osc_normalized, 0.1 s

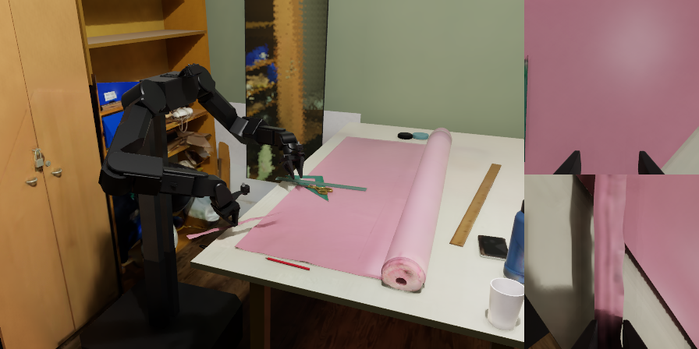R 371 -258 56, 23 34 -91, 79 -61 -2, 14. L 471 181 93, 44 -49 -75, -73 -68 1, 33. Camera 996 -1663 796, -33 88 -34, 94 35 0

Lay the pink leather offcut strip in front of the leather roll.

[-0.027, 0.048, -0.004, -0.001, 0.002, 0.119, 0.83, -0.003, -0.074, 0.003, 0.013, 0.001, -0.090, 0.36]
